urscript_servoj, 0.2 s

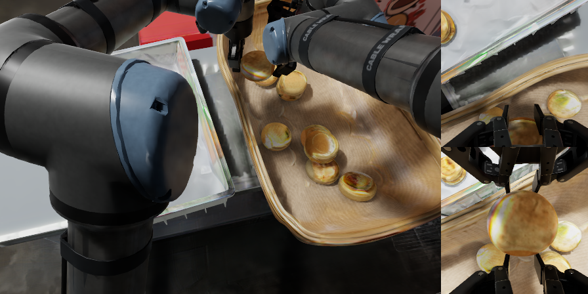R joints -73 -117 -98 -48 104 -60, 639 -172 240, 5 26 -96, 98 -21 -1, 38. L joints -107 -131 -71 -68 87 -96, 664 -63 235, -2 -4 -100, 98 -20 -1, 39. Camera 72 -11 894, 45 0 -89, -2 -100 -1
servoj([-1.2685, -2.0412, -1.7044, -0.8391, 1.8114, -1.0503]) # right
rq_move(145) # right
servoj([-1.8742, -2.2907, -1.2361, -1.1950, 1.5214, -1.6753]) # left
rq_move(142) # left

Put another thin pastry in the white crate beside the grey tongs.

servoj([-1.2321, -2.0465, -1.6883, -0.8345, 1.8028, -0.9866]) # right
rq_move(144) # right
servoj([-1.8433, -2.2719, -1.2536, -1.1931, 1.5156, -1.6097]) # left
rq_move(143) # left
